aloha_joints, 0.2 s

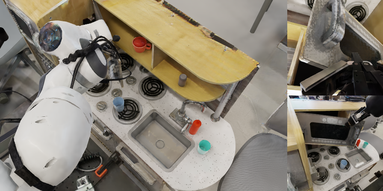R joints -82 45 86 -140 -96 153 53, 558 123 385, 54 20 -82, -38 92 -2, 0. Camera 236 -397 1149, 33 35 -88, 72 -69 0
[-1.423, 0.782, 1.504, -2.442, -1.670, 2.666, 0.929, 0.00]

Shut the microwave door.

[-1.314, 0.841, 1.413, -2.305, -1.763, 2.688, 0.996, 0.00]
